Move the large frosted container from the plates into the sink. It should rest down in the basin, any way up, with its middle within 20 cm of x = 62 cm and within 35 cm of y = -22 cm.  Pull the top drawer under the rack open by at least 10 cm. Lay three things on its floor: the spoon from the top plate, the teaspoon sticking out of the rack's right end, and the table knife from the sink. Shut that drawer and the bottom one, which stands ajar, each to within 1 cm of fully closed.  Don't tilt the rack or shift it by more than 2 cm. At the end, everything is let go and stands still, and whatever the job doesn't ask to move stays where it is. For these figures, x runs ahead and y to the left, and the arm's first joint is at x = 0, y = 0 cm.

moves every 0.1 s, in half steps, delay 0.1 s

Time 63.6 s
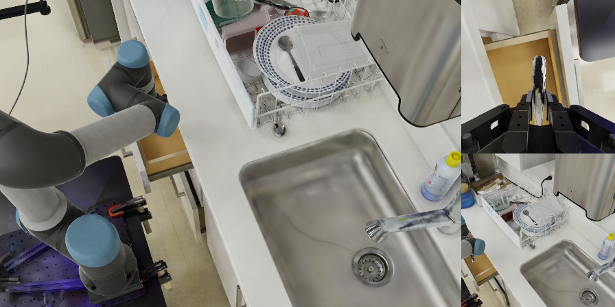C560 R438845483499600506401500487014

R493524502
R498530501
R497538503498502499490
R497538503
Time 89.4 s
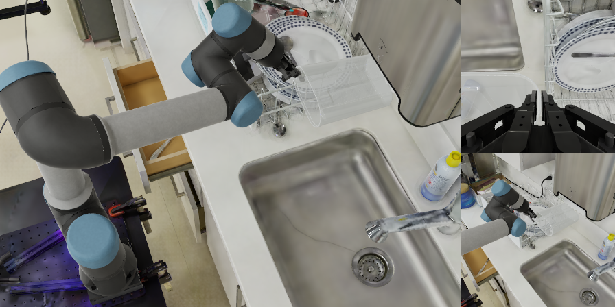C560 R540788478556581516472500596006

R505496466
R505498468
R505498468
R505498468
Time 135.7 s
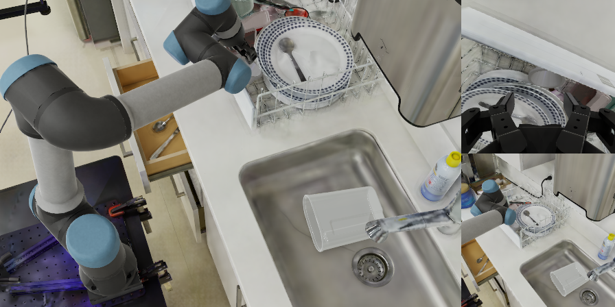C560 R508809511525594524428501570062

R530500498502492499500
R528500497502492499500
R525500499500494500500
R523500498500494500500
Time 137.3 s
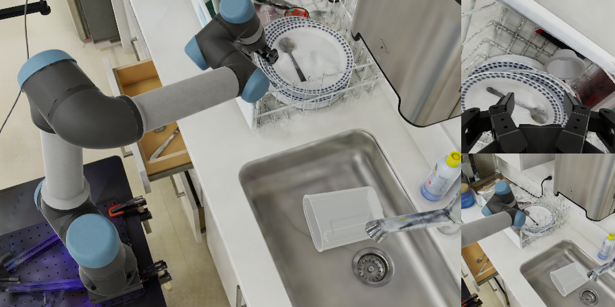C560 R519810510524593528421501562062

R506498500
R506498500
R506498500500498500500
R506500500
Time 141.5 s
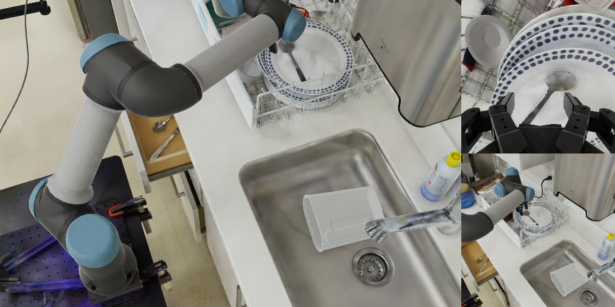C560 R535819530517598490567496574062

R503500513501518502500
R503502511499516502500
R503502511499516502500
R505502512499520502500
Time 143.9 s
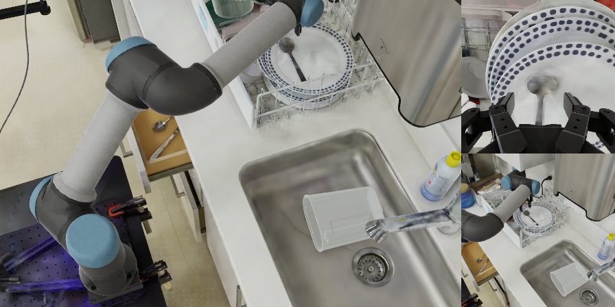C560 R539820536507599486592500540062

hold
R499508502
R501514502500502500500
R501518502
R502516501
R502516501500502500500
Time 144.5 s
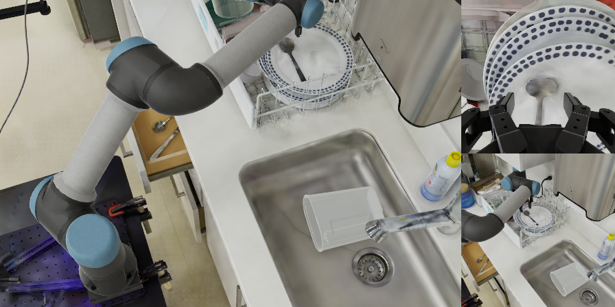C560 R539822537507599486592500539062

R502514501
R502514501
R500510500
R501512498500502500500
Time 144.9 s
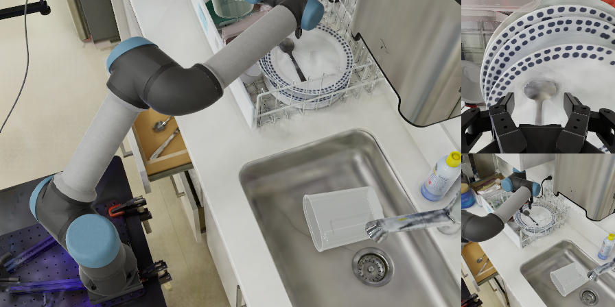C560 R540824537507599486592499538062

R501510498
R501512498
R502508501
R502508499499502502500
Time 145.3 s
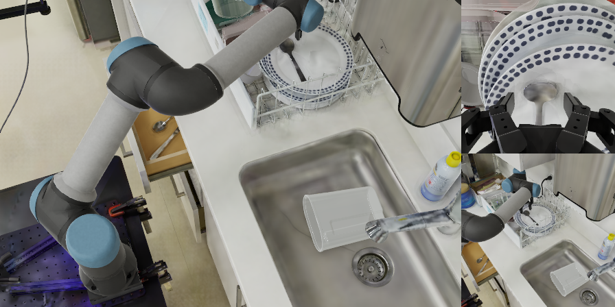C560 R540825537506599486593499537062

R502508499
R501506498
R500506500
R500506500
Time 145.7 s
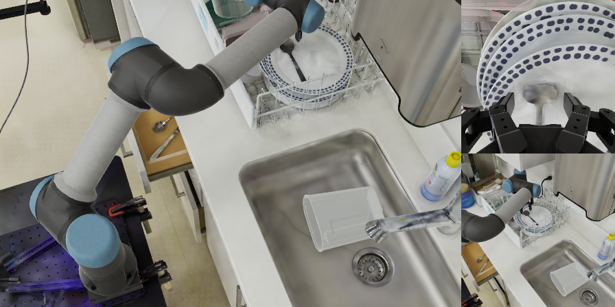C560 R540826537506599485593500537062

R502508501
R501508498500502500500
R501510498
R501508498
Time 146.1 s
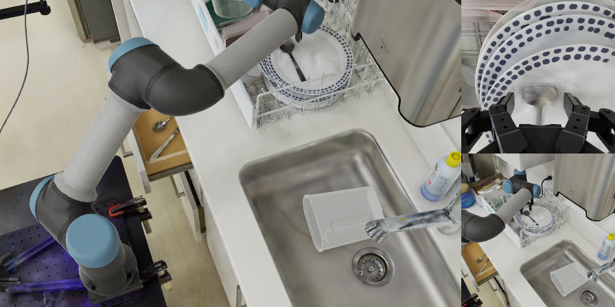C560 R540828537505599485593500536062

R502504501
R502504499
R502504499
hold
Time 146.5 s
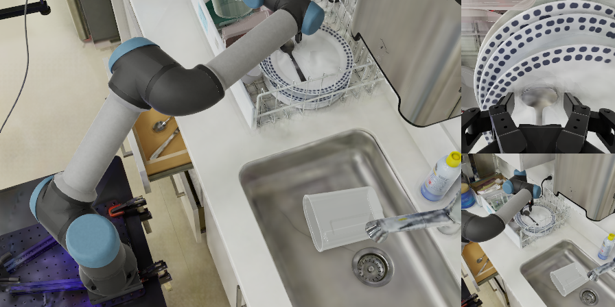C560 R540828537506599485593500536062

hold
hold
R500500500500502500460
R500500500500502500460
R500500500500500500460
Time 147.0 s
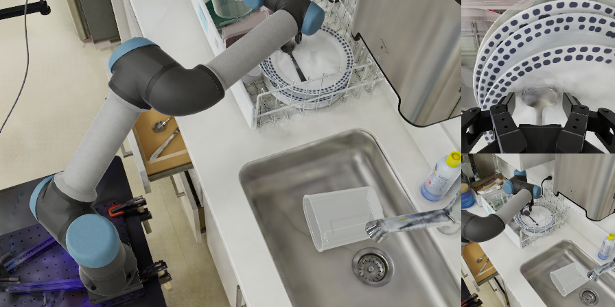C560 R540828537506599485594500535044

R500502500500500500460
R500502500500500500460
R500502500500500500460
R498500499500500500460
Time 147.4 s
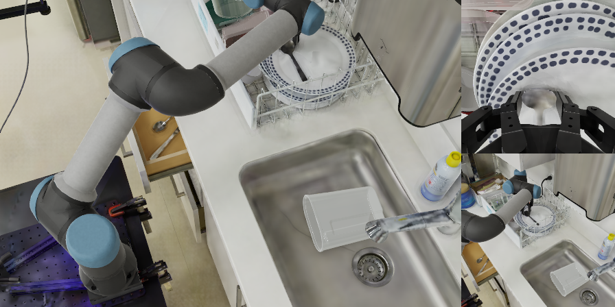C560 R540828537506599486594500535043

hold
hold
hold
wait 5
R494480498
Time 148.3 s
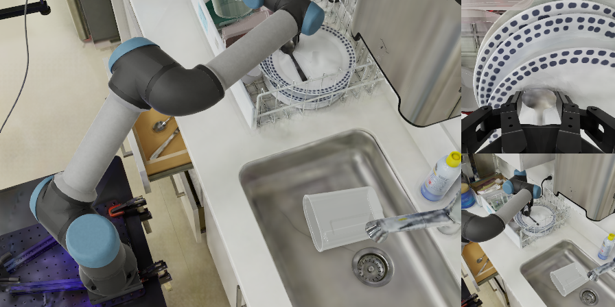C560 R540828537506599486594500535043

R490462499
R480456498501500496490
R473462501502498494490
R467472499503498490490
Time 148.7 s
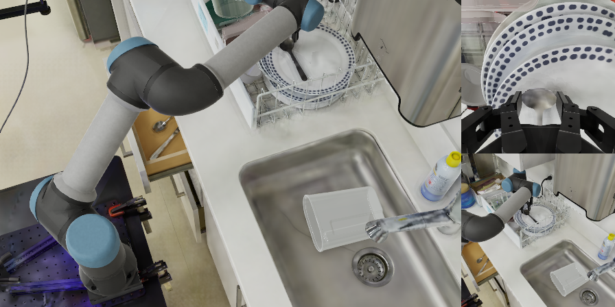C560 R538824536506599486594499535043

R467474499503498490490
R465478499505500491490
R465478499505500491490
R465478499505500491490
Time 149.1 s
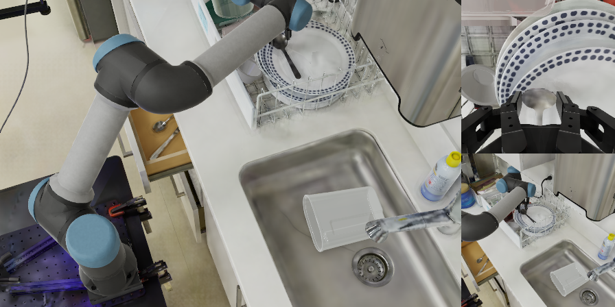C560 R533821536512599488593493535043

R465478499503498490490
R465478499503498490490
R465478499503498490490
R473482499504500493490
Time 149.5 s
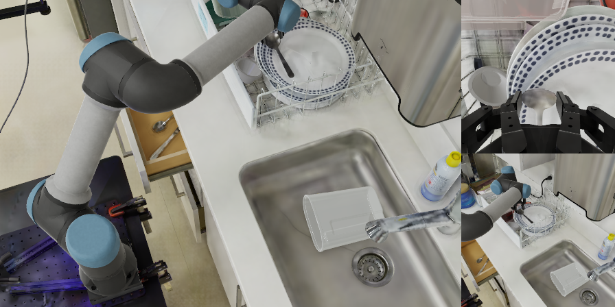C560 R527819535517598489593488535043

R475484501
R473484501501498496490
R465480501
R463480500502496494490
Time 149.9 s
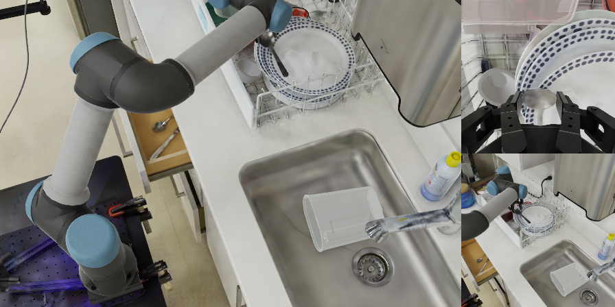C560 R523818535519598490592486536043

R462480502502498494490
R462480502502498494490
R465480501
R469482500501498496490
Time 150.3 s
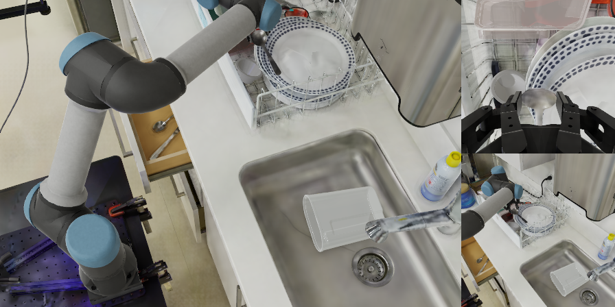C560 R518816534521597490592484536043

R468482502499496496490
R466482503
R462482504498496499490
R462484502
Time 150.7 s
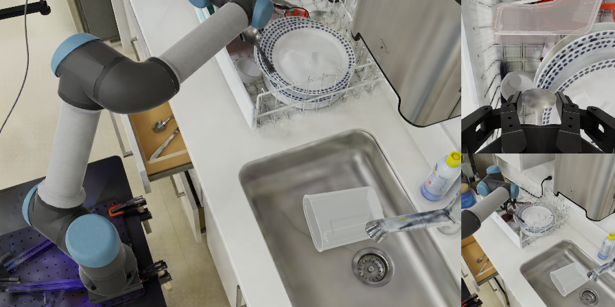C560 R512814534523597490591483538043

R462484504498496501490
R462482504498494499490
R462482504498494501490
R464482502
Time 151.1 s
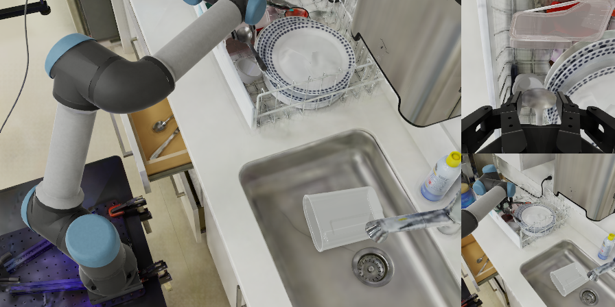C560 R506813535522597489590484541043

R475484501
R472486503500496500490
R468486502
R460488501498496501490
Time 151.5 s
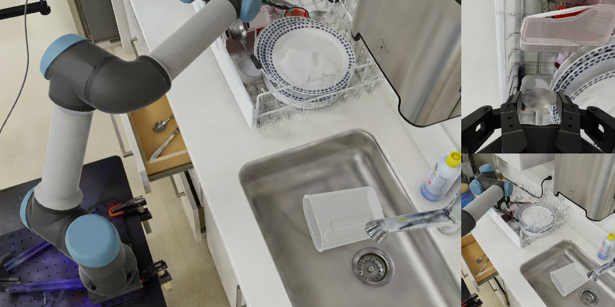C560 R502812535521597488590485542043

R460486501498496501490
R460488501
R462486504500496500490
R462488502499496502490
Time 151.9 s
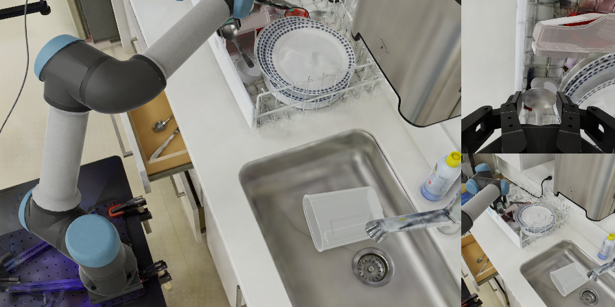C560 R496811535521597487589487543043

R462488502
R471490500
R471490500500496500490
R469492500498496501490
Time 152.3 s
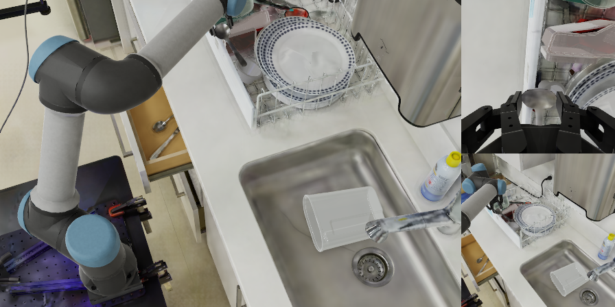C560 R491810535520597487589488545043

R461492499
R460492501499496502490
R460492501499496502490
R460492501499494502490
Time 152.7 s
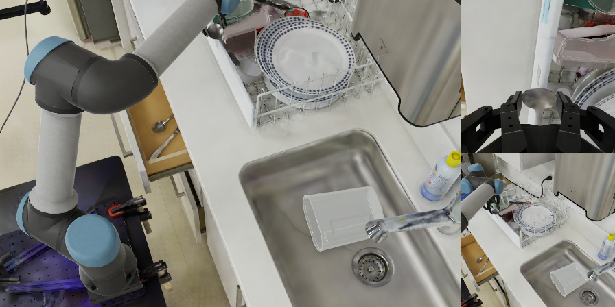C560 R485810535519597486588490547043

R460494501
R460492501499496502490
R471492500
R471492500499496502490
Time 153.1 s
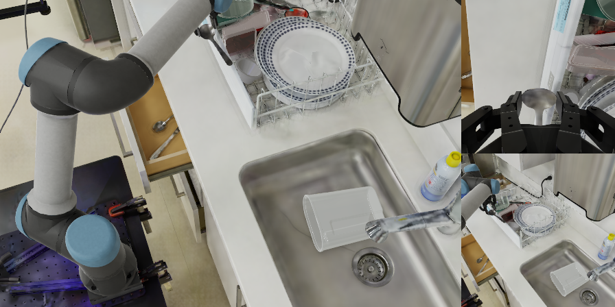C560 R479810535517597485587492549043

R469492500
R460492501499496502490
R460492501
R460492501499496504490
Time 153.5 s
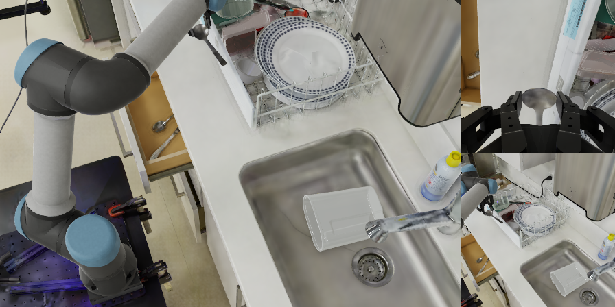C560 R474810535517597485586493550043

R461492499
R461492499499496504490
R461492499
R473492501
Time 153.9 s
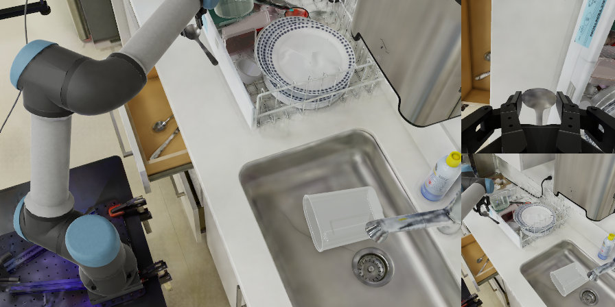C560 R468810535515598484586495551043

R473494501500496500490
R469496500
R461498499499494502490
R461498499
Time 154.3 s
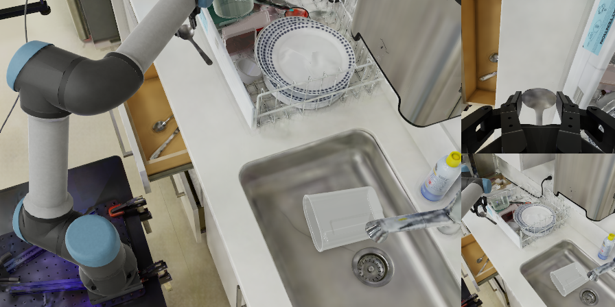C560 R464811535515598484585496553043

R463498500
R461498499499496502490
R461498499
R469496500
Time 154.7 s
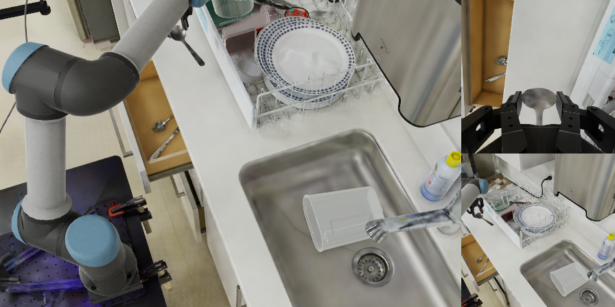C560 R458812535513598483584498555043

R471500498
R469502500499496502490
R463506498
R463506500
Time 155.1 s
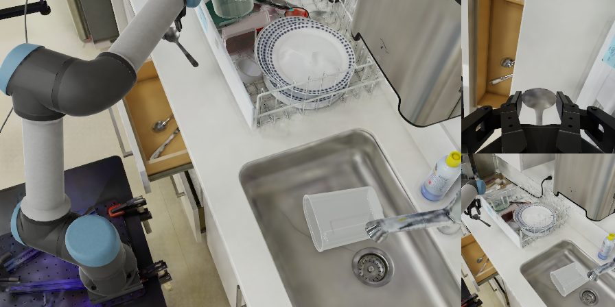C560 R453813535513598483583499556043

R463508498500496500490
R463506500
R463506498
R473502501
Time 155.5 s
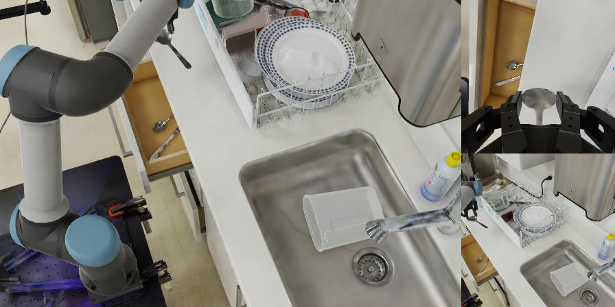C560 R448816535513598482582499557043

R473504499500498500490
R473508499
R467514499500496500490
R467514499
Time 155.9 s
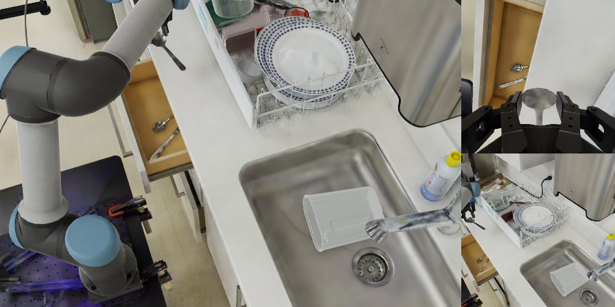C560 R444817534513598482582500557043

R467514499
R468514497500496500490
R467514499
R467514499
